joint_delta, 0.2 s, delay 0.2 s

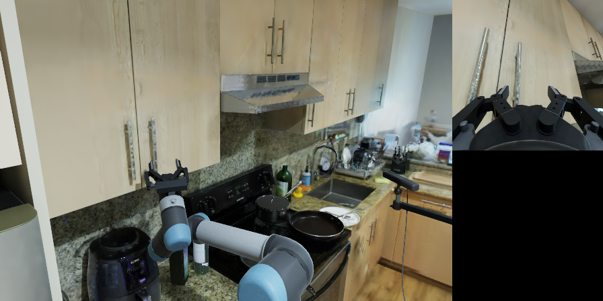R joints -177 -75 82 -225 -117 -19, 609 56 687, 73 -41 55, -49 -87 0, 78. Camera -217 649 1011, 65 -71 -27, -74 -67 0

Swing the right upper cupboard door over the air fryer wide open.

R475533426529522504500
